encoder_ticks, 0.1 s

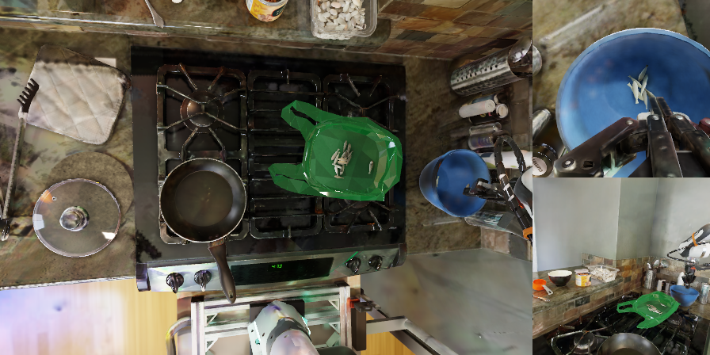R joints -40 20 -11 -104 4 123 -30, 402 -492 138, -2 -1 -100, 40 92 -2, 4. Camera 452 209 770, -1 -21 -98, 0 -98 21
1589,2270,1922,868,2088,3443,1709,4

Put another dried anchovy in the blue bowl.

1570,2351,1932,904,2125,3487,1674,0
